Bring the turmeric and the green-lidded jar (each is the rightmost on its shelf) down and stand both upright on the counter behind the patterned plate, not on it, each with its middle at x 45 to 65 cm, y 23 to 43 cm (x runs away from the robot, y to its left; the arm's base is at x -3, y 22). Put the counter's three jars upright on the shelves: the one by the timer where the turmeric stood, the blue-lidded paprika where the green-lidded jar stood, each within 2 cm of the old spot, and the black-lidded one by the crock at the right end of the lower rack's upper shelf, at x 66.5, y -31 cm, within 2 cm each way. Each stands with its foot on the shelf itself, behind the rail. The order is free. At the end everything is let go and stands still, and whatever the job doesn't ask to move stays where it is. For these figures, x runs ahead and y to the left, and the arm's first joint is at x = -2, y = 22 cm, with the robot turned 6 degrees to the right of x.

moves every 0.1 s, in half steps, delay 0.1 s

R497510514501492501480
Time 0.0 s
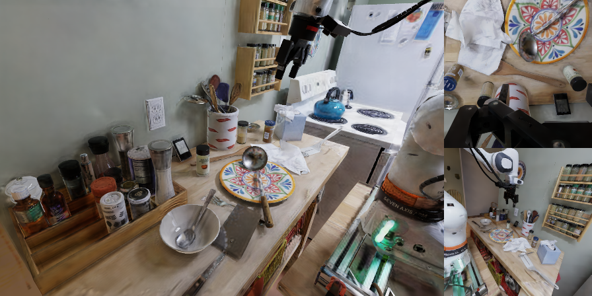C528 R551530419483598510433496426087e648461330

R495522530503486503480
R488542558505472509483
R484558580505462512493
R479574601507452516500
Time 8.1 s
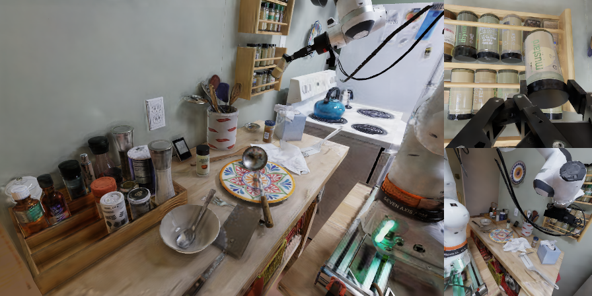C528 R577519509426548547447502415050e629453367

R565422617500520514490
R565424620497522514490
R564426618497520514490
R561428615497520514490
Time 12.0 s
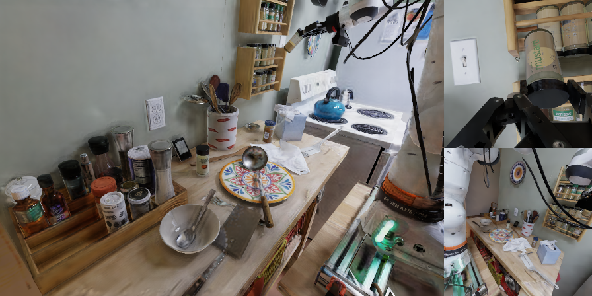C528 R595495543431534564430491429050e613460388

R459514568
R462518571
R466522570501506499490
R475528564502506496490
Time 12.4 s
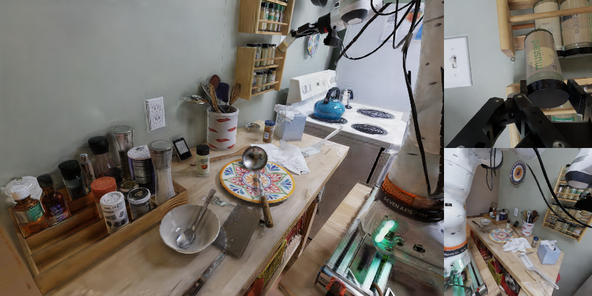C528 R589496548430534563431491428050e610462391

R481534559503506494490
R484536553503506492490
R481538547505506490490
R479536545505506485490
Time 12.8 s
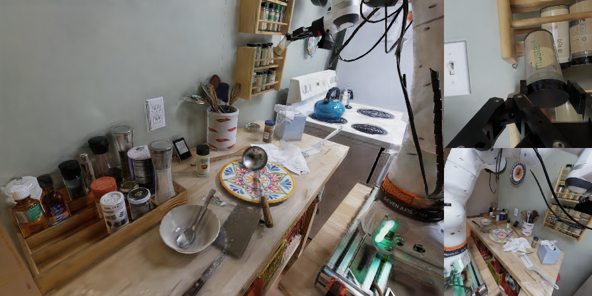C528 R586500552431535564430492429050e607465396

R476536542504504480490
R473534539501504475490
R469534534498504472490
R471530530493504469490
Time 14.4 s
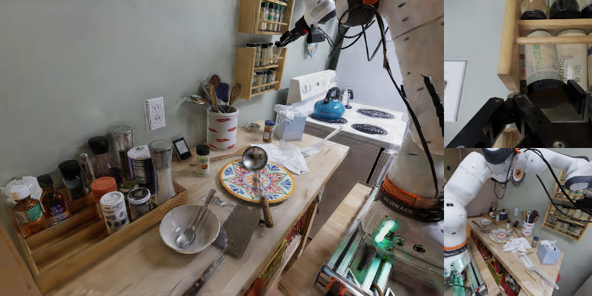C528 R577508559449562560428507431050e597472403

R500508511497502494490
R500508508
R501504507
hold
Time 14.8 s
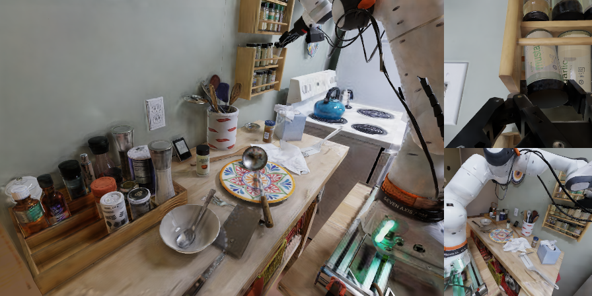C528 R577509560451564559427508432050e596474404

hold
R503502497
R503502497
R503502497
R503502497
R503502497
R503502497
R503502497
R502502496
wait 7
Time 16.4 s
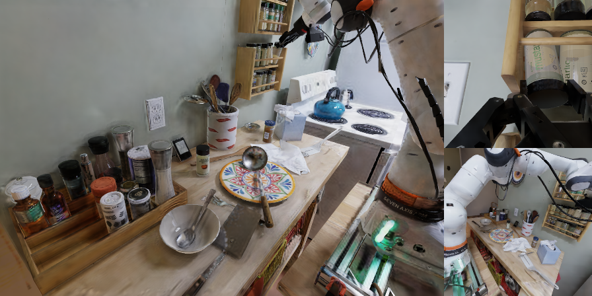C528 R577509561452564560427508432050e596474405

hold
R496502498
R496502498
R496502498
R496502498501500499514
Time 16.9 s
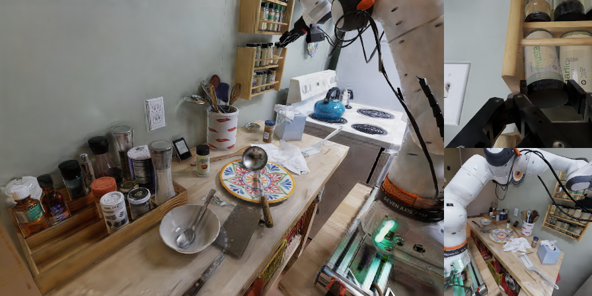C528 R578509560451564560427508432050e596474404

R496502498
R496502498501500499506
hold
R512492492503500500494
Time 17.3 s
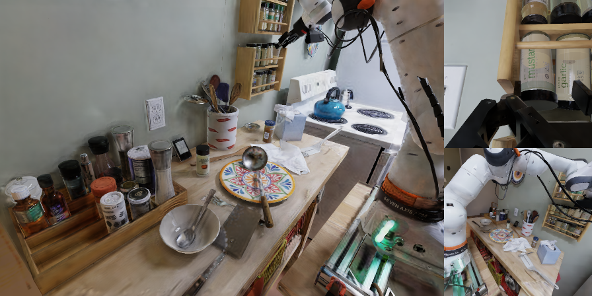C528 R577511560451565559427507432059e596474404

R523490484
R541488462
R554488444
R556498440506514503477
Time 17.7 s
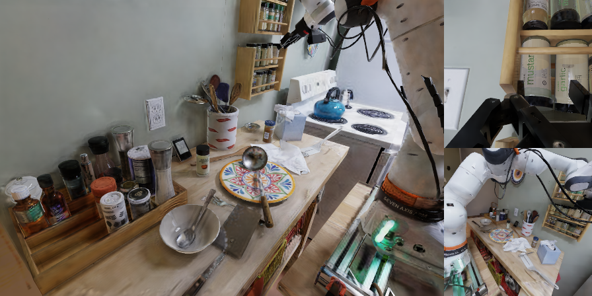C528 R580511557451565559428508432056e597472402

R552508441510526507477
R531524454514540509480
R515536467515548510490
R506540480518552513500
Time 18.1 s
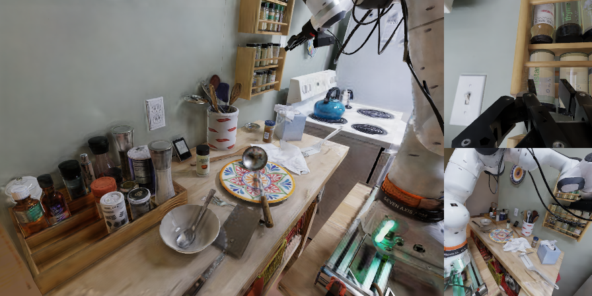C528 R587513551459561568419510442033e599465393

R504540493519556518500
R508542503522556518500
R511544512525556515500
R518542519524544511500
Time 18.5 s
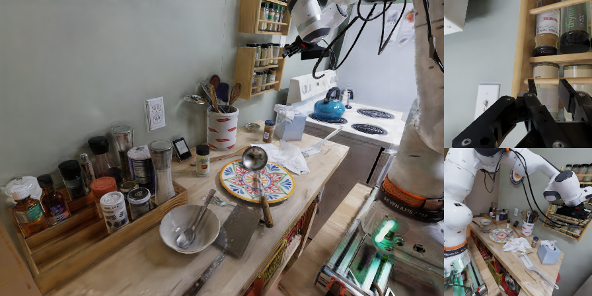C528 R585520549475551582406508466032e596464389

R513542526525536509500
R513544534525530507500
R508526541530526505500
R498532545537512507500e360602508
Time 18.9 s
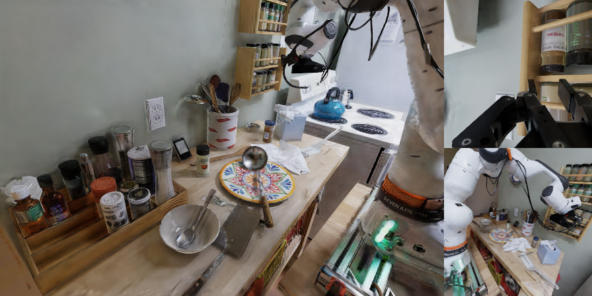C528 R586531547486543589401504483032e588469391

R486538549544498509500
R486536546542488507500
R492530541537484504500
R496512534528484504500e436574513
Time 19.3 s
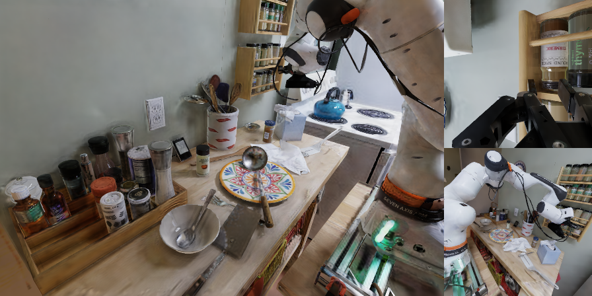C528 R584541550484529594401499483032e573479391

R498492530525486504500e457556513
R498476524521490505500
R494468520515496505500
R492462518514498503500
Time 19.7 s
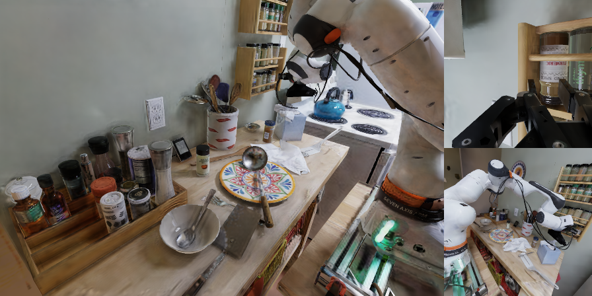C528 R584547552477522595403499476032e568486393

R492460518511498503500
R492460518511498503500
R495462518511500503500
R495470515510500502500
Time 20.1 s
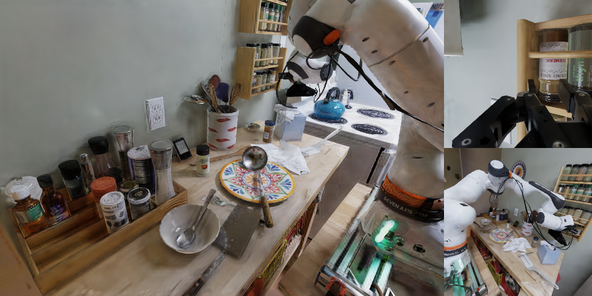C528 R584544552476519595403499476032e567487393

R495482513507500502500
R495492510
R497498506
R498500504
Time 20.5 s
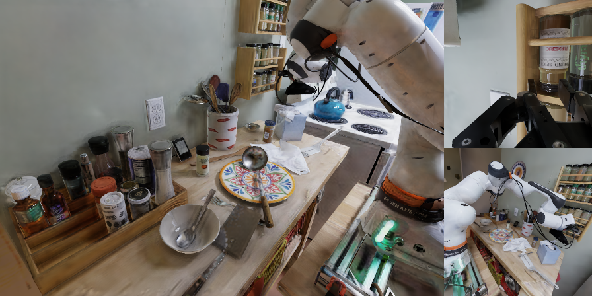C528 R583542554476516596403499476032e566488393

hold
hold
R504500502
R504500502
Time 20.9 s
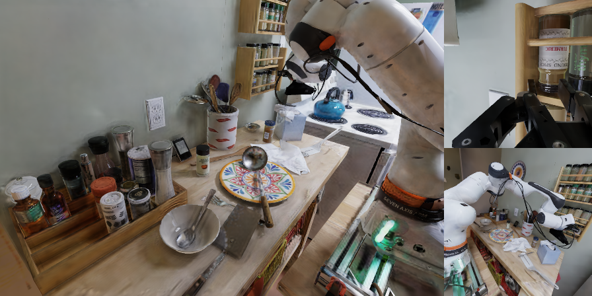C528 R583542554476516596403500476032e566488393

hold
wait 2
R493502507
R484502512
R475504523
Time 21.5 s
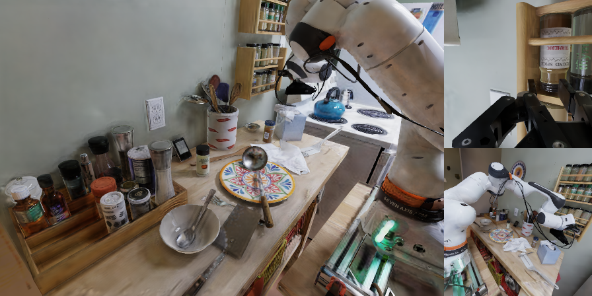C528 R583541554476516596403499476032e566489393

R471508530
R476510533
R483510535
R489510535
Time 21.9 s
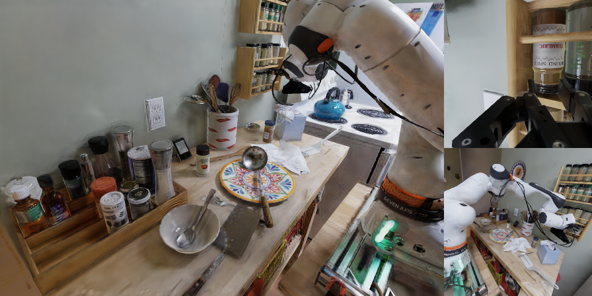C528 R579541557475515596403499475032e566490395

R492508535
R494508522e492526515
R491508511e490522507
R493508504
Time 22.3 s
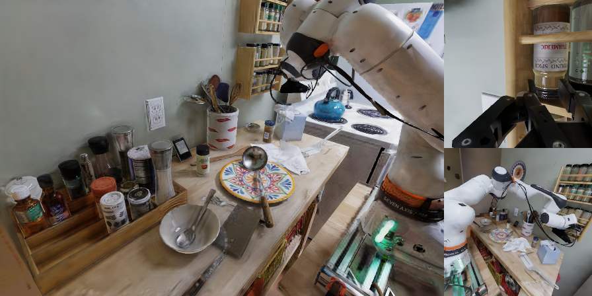C528 R578542561475515596403498475032e566493398

R496506501
R494502505497502497511
R491500511499502499511
R488500514499502499508
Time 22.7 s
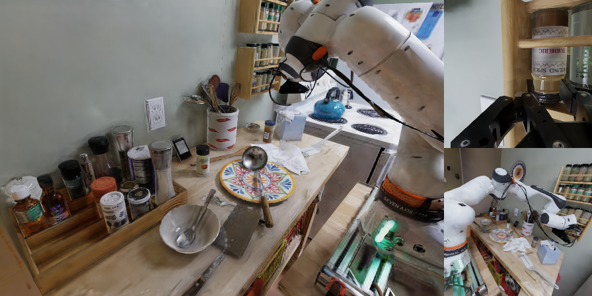C528 R577542562475516596403498475039e565494398

R484502518
R482504519e490528512
R479506522e491530514
R479508522
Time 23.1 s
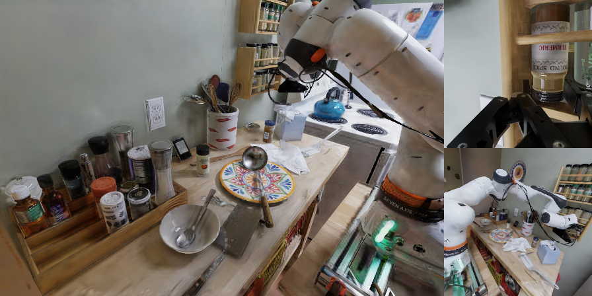C528 R577541564475515596403498475043e565496399

R479508522
R484506515
R488506511
R490506507
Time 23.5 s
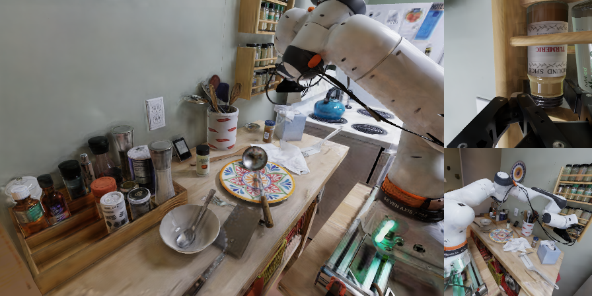C528 R575542566475516596403498475043e564499401

R493504504
R491504503
R491504503
R493504501
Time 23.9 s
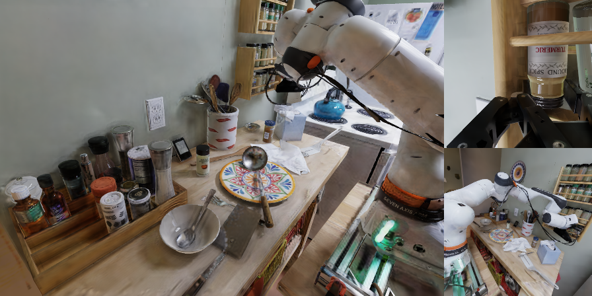C528 R575542566476516596403498476043e564499401

R493504501
R494504500
R494504500
R497504500
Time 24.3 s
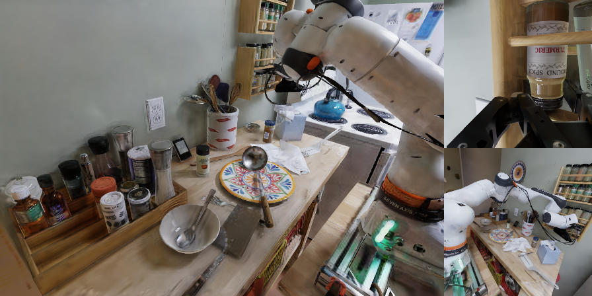C528 R574542567476516596403499476043e564500401

R499504499
hold
hold
hold
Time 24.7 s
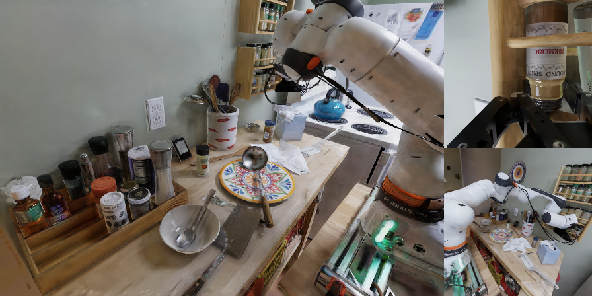C528 R574542567476516596403499476043e564500401

hold
R499500499500500500460
R500500500500500500460
R500500500500500500460
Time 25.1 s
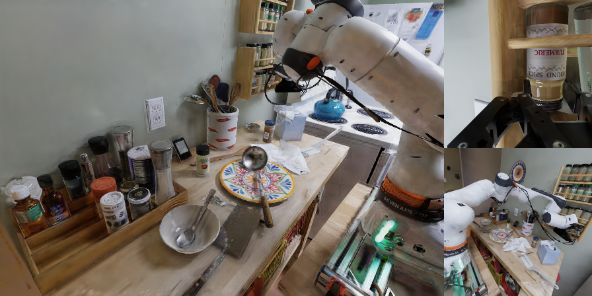C528 R574542567476517596403499476042e564500401

R500500500500500500460
R500500500500500500460
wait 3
R504500493
R510498488
R516498479498502504490
R522496474497502511490
R527496467495504518490
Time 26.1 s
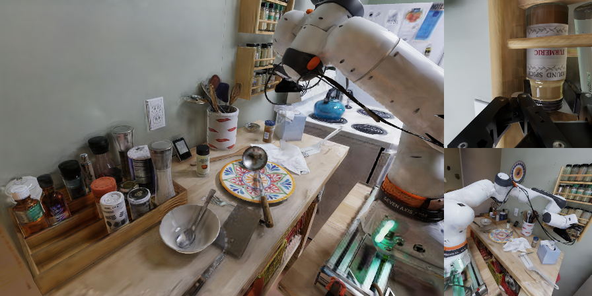C528 R574542567476517596403498476042e564499401

R528496460493504525490
R527496456493504528490
R524498453493504531490e508452468
R521502453492504532490e508454468
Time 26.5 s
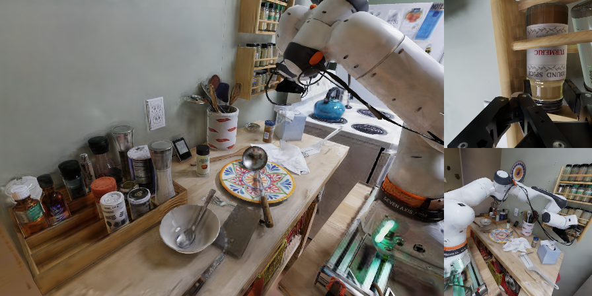C528 R576542564476517596403488478042e565497400

R523506451492506535490
R526510454490508534490
R527514458490508534490
R527516461493508528490
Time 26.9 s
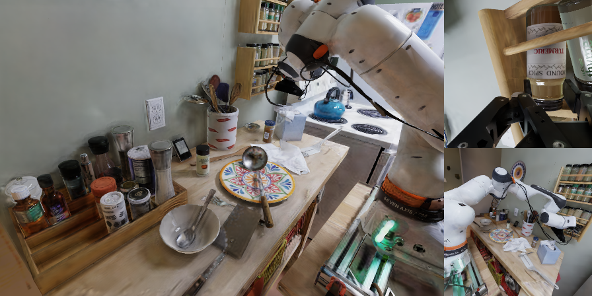C528 R576542561475517595406473480042e566493398

R525516466495506524490
R522516468497506517490
R522514471497506511490
R521514472497504506490e496488484
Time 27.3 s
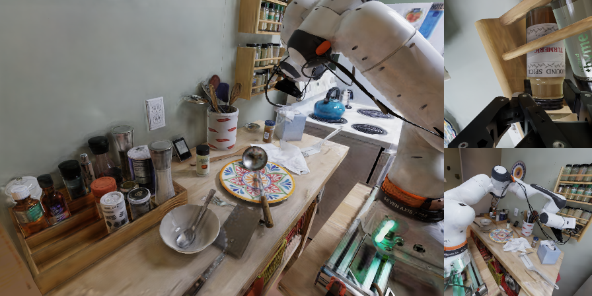C528 R577543560474517595409463482041e566492397

R521514475e498490486
R521512478
R521512478
R521512478
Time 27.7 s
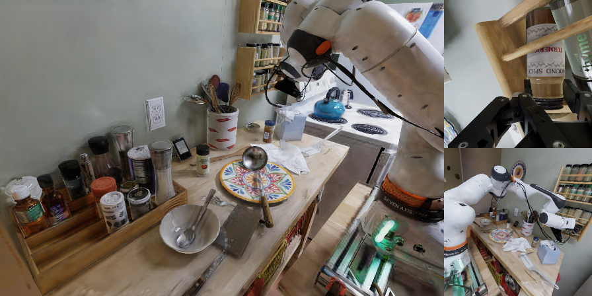C528 R577543559474517595409462482041e566492396

R522512480
R524514475
R526516473
R531518469e478508477
R534520466e474514475
R534518469500506500490
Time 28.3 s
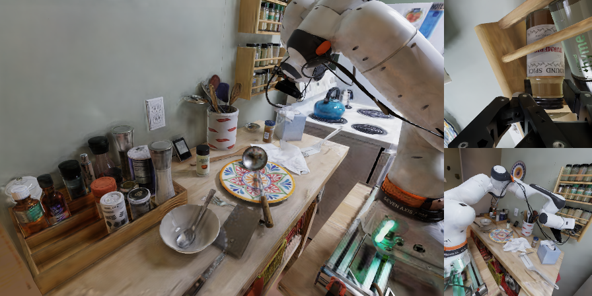C528 R577543558474517595410461482041e565492396

R531514477501506499490
R529508487501506499490
R529506490501506499490e492506494
R529506493503506497490e496504496
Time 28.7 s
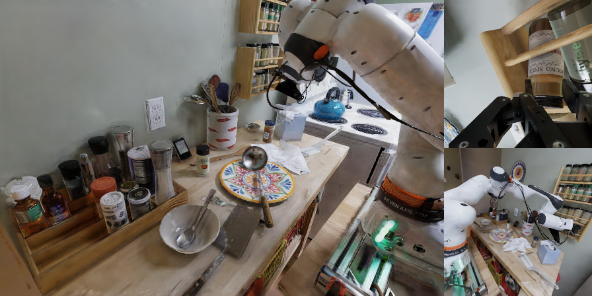C528 R577545556474518595410460482039e563493394

R529506493503506497490
R529506493503506497490
R529506493501506499490e497500497
R529506493501506499514
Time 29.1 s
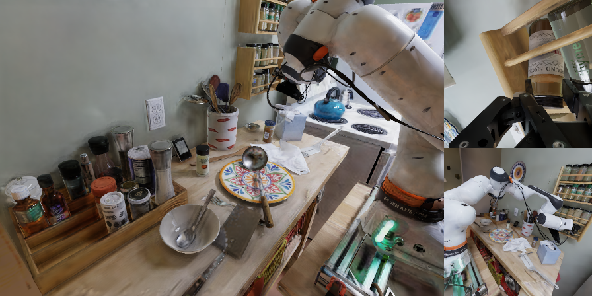C528 R577545555473518595410461482039e563493393

R529506493501506499513e490510495
R527506497500504503515
R518498502500502508509
R495484513501498516500
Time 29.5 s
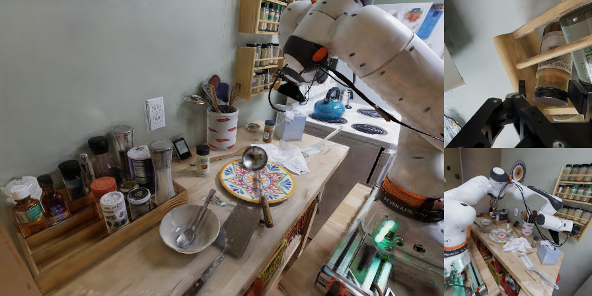C528 R581547554476519595409461485053e562494393

R484478518501496521500
R484476521501494521500
R485476522501494521500
R487478521501494516500
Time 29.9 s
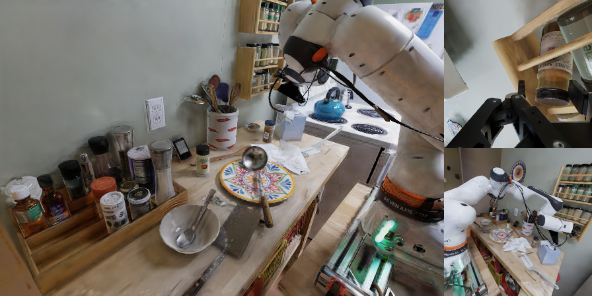C528 R581547554474519595413454485054e562494394

R485478519501494510500
R485478516501496507500
R484478515503496506500
R484478515503496506500
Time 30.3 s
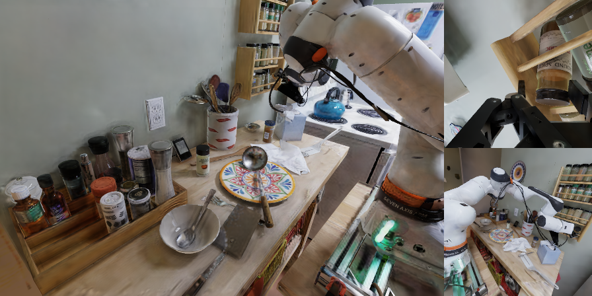C528 R581548555473518595414451485054e563494395

R485476516503496506500
R488478514501496504500
R493482510
R496490504
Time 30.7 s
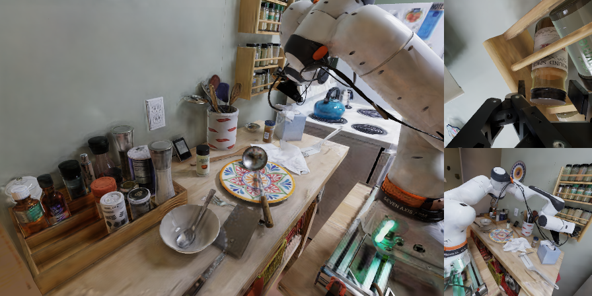C528 R580546557472517594415449484054e564493395

hold
R499504496
R499508496
R502508496
